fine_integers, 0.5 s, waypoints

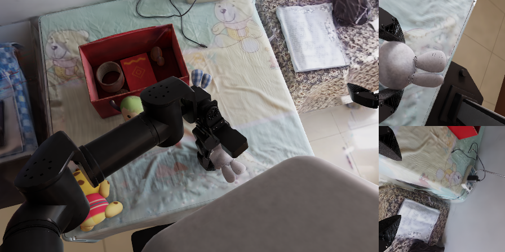R 387 -456 226, 75 17 -63, 30 -95 10, 92. L 293 -103 35, -42 -22 -88, -42 91 -3, 70. Camera 150 38 868, 31 -8 -95, -25 -97 0
38676,-45604,22599,-27597,-5019,-13258,9240,29315,-10252,3486,5566,-25989,1835,6971

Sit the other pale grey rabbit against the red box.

42775,-47681,23686,-35195,-7298,-13274,9240,31746,-10455,11950,10142,-20623,4620,2924
